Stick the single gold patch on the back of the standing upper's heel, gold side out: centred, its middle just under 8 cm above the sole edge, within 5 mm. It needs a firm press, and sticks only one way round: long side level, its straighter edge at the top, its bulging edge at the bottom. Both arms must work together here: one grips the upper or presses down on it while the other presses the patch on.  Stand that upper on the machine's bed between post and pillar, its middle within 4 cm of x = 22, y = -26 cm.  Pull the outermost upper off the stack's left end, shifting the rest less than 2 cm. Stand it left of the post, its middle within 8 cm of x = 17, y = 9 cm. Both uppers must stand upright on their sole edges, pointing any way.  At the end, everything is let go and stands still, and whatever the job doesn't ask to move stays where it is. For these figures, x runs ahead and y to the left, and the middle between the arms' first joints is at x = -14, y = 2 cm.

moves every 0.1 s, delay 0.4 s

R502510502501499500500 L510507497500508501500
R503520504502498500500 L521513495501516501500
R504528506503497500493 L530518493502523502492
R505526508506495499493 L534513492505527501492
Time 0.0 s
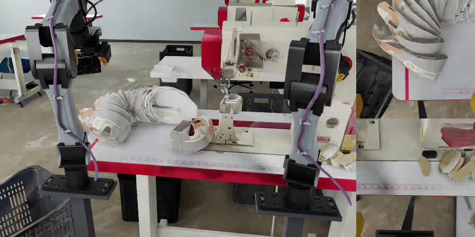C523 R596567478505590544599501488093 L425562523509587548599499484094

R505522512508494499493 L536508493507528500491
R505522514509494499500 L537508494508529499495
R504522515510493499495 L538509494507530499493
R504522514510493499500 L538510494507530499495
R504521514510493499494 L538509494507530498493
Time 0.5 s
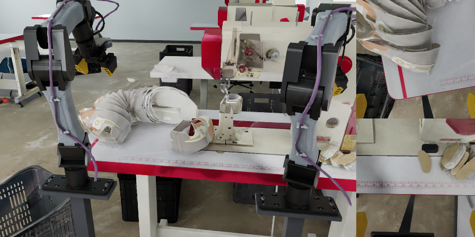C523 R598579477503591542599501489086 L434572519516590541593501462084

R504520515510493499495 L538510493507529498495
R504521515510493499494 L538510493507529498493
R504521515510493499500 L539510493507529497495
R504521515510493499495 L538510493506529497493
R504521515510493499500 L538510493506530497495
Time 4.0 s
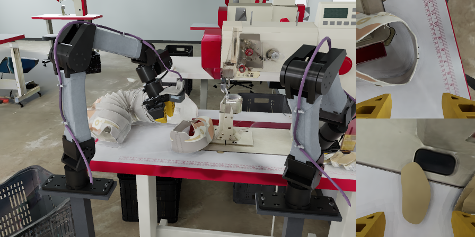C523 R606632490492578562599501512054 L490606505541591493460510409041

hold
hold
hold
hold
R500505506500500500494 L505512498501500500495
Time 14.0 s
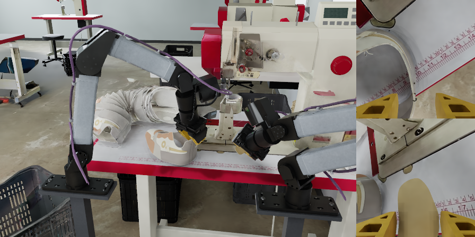C523 R546622484479556580574563475034 L510615488517594531571510431029

R473450516518512534500 L476496521492506496500
R471452513517510533500 L478499515490509496492
R468451512517510534500 L477500516488510495495
R463454510516509534500 L474500523487509494495
R467453511515508533500 L478499519490507495500
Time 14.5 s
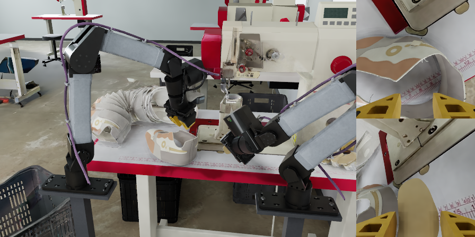C523 R540622485484548586565571473034 L501612503517595527576505435024

R465450511515508535500 L482499516489509494495
R463449510515509536500 L483500517488510494493
R460453508514508535500 L480502523486509493495
R465455508512507534500 L483503520489508495500
R468456508511507533500 L486503513489509495495
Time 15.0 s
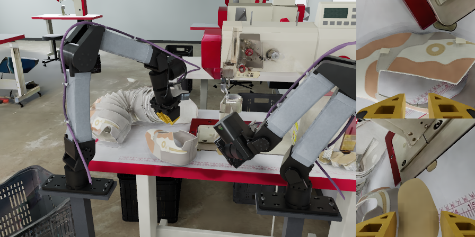C523 R535622485486540590557578474034 L491613512521597513573493432015

R470458507511507532500 L489501509490509495495
R470461506510506531500 L491500509491508495500
R472462505510505530500 L490501509492505495500
R474462506509504529500 L492501505492505496500
R475463505509504528500 L494501503493505496500
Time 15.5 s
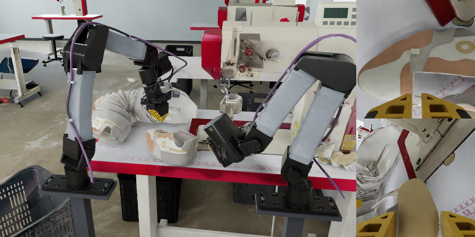C523 R528620485487534593548584476034 L483614521525597499569482430000

R475464505508503527500 L495500503494504496500
R476464504508503526500 L494501502494503496500
R476465505507503526500 L494501503494503496500
R476465504507503526500 L495501503494503496500
R477467504507502525500 L497500502495503497500
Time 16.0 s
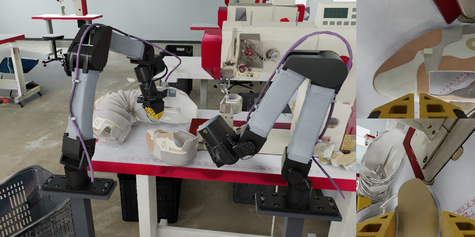C523 R526619485489530595543588478034 L479614526527596492566476429000

R479468504507502524500 L499500499496502497500
R480468504506502523500 L500499497497502497500
R481468504506501523500 L500500496497501497500
R480468504506501523500 L500500497497501497500
R483471503506501521500 L500500497497501497500
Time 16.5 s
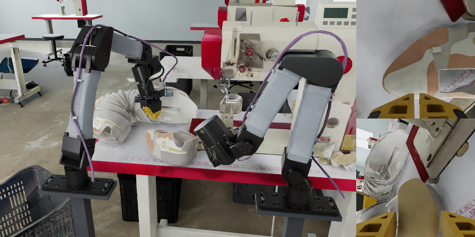C523 R524618485489528595540589478034 L478615528527596489565473429000

R487475503505501518500 L500500497497501498500
R491480502504500515500 L500500498
R494485502503500511500
R495489501502500508500
R497494501501500505500
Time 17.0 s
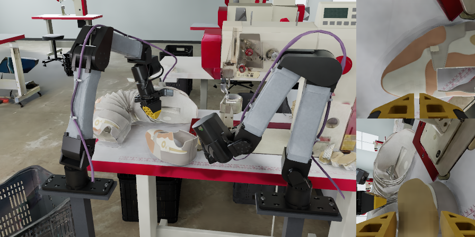C523 R521614486487524596530593480034 L477614527529595487564471429000

R498497501
R499498500
hold
hold
hold
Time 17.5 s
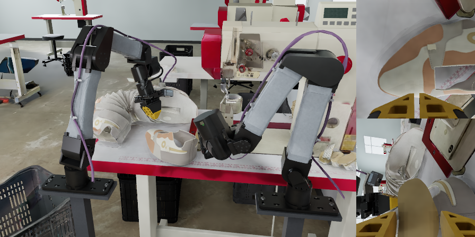C523 R519610486486520597521596483034 L478615527530594485563469429000

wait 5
R500502500
R496503501 L500510496
R493504502 L501520492
R490505503500501499500 L501527491
R489507503 L503528494502501499500
R489507503501502499500 L505523502504500498500
R490505502 L506522505505500498500
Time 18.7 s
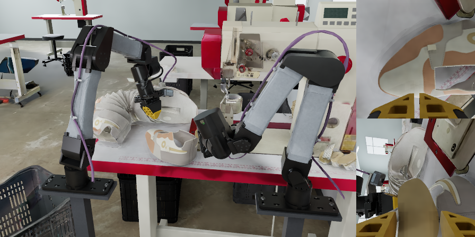C523 R518609487485520597519597483034 L477616526529594484563469429000

R491505502 L506521505504500498500
R492504502502502501500 L505522503503500498500
R494503502502502501500 L505520502503500499500
R496503501 L504515501
R497502501 L505513502
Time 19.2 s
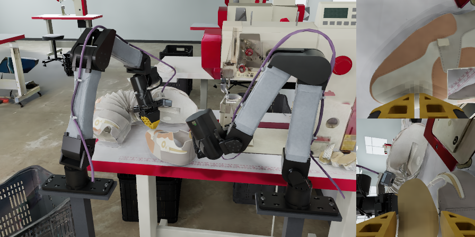C523 R514611488486520597521596483034 L476624524529594483563468429000

R497503501 L504514501
R496505501501502500500 L504516500
R496505501 L503517499
R496505501 L503515499
R499504501 L503512500
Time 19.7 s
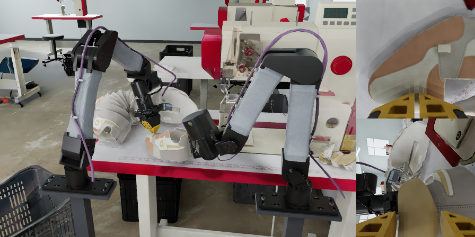C523 R512611488487519597519597484034 L477628525529594485563469429000

R500504500 L503509500
R501504500 L503509499
R501505500 L503509499
R501505500 L503509499
R501504500 L503509498
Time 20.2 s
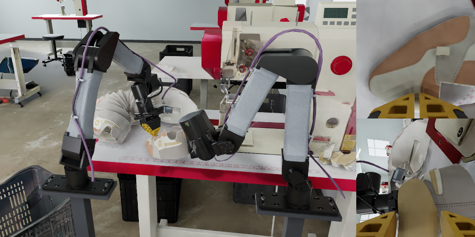C523 R510611489487519597518597484034 L477631525529594484563469429000

L502509498
L503509498
L503509498
L502508498
L503509498
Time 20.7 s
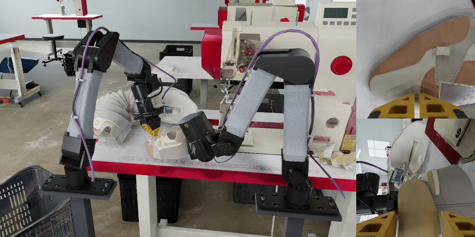C523 R510612489488518598518597484034 L477631525529594484563469429000

L503509498
L502509498
R499502502 L502509498
R498503504 L502509498
R496503506 L503509498
R495502508500499501500 L503508498
R493500509 L502509498
R492499510 L502508498
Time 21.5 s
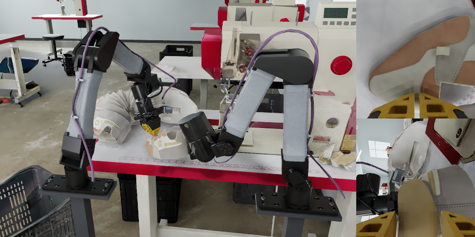C523 R510613489489518598519597484034 L477631525529594484563469429000

R493498509 L502509498
R494498507 L503509498
R495498506499497500500 L502509498
R495498505499497500500 L503509498
R496499505 L503509498
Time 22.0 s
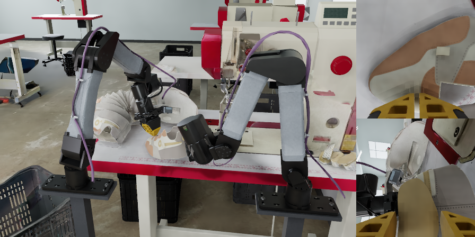C523 R509614490489517598518597485034 L477631525529594484563469429000

R496499505 L502509498
R496499504 L502509498
R496499502 L503509498
R497499501 L503508498
L502509498
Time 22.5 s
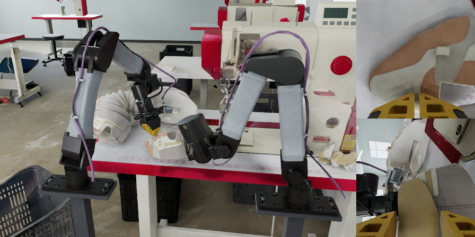C523 R509614491488518598518597485034 L477631525529594484563469429000

L503509498
L503509498
L503508498
R500500501 L502508498
R499500502 L502509498
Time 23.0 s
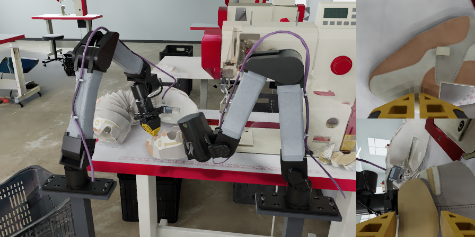C523 R508614492486518597518597484034 L477631525529594485563469429000

R498500503 L503509498
R497502504 L502509498
R496503504 L503508498
R496503504 L503509498
R496501503 L502509498
R496501504 L502509498
R496501504 L503508498
R495502505 L503509498
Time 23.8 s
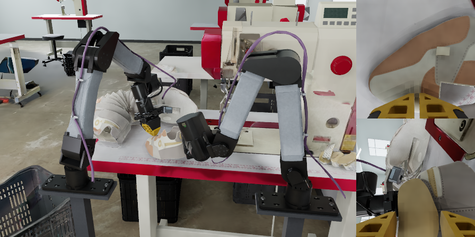C523 R507614493487518597518597484034 L477631525529594485563469429000

R495502505 L502509498
R494502506 L503509498
R495501504 L503509498
R495501503 L503509498
R495501503 L503509498
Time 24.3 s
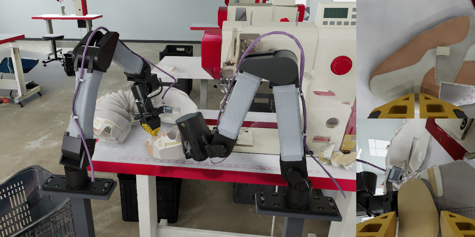C523 R506614494488518598517597485034 L477631525529594485563469429000

R495501503 L502509498
R495501503 L502509498
R495501503 L503509498
R495501503 L503509498
R495501503 L503509498
R495501503 L503509498
R495501503 L503509498
R495501503 L502508498
R495501503 L503508498
R495501503 L503509498
R495501503 L503509498
R495501503 L503508498
R497501502 L503509498
R499500501 L503509498
R499500501500500500514 L503509498
R499500501500500499513 L503508498
R499501501500500500509 L502509498
R499503500 L503509498
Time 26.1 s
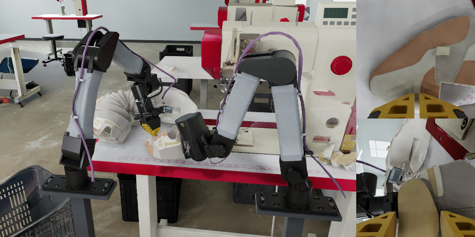C523 R506614494488517598517597485034 L477631525529594485563469429000

R499503500 L503509498
R499503500 L502509498
R499503500 L502509498
R499503500 L503508498
R504501496 L503508498
R509500491 L502509498
R511499489498499499500 L502494497
R514498487497499498500 L501479496
R515496486497499498500 L501467496
R512496488493498496500 L500453496
R509499489488496494500 L499441496502500498500
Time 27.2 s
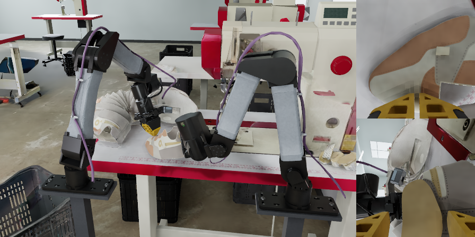C523 R507614494488517598517597485046 L477631525529594485563469429000

R507501491487496493500 L497440494503500498500
R504499494483496491500 L490442488505498495500
R503501495479495489500 L484447483507497492500
R506500496476495487500 L479454478509495488500
R508501494475495487500 L474461477511494485500
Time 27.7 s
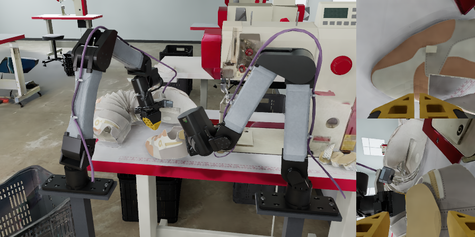C523 R509611492485526596520595477046 L477621526530594486563469429000

R510504491474494485500 L475468479513493482500
R511505490473494484500 L480469485517494480500
R512503490473494485500 L482470490520494479500
R512501489473494485500 L484471493522495479500
R512505488473493484496 L482477495522495479506
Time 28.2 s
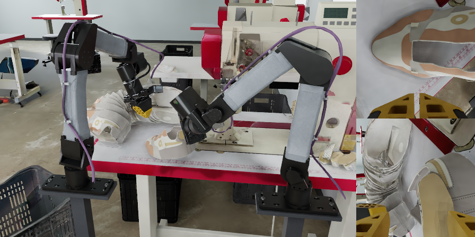C523 R505609493483551585531584456046 L468609517540591495566468432000

R512508487472492482500 L481481496523496479506
R513509486472491481500 L479489498523496479507
R513506485472491482500 L478494499524497479506
R513504484473491483500 L477501501525498480507
R514503483473491483500 L477504503526499481506
